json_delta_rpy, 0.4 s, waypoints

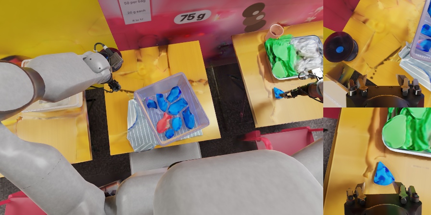R 351 -686 87, 21 4 -98, 19 -98 0, 64. L 487 200 247, 20 0 -98, -83 -54 -17, 68. Camera 127 26 1129, 23 -3 -97, -15 -99 0

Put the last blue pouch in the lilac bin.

{"right": {"position": {"x": 0.4, "y": -11.7, "z": -13.0}, "rotation": {"roll": 0.3, "pitch": -0.7, "yaw": 0.6}, "grip": 0.74}, "left": {"position": {"x": 0.0, "y": 0.2, "z": -0.1}, "rotation": {"roll": 0.1, "pitch": 0.0, "yaw": -0.1}, "grip": 0.78}}
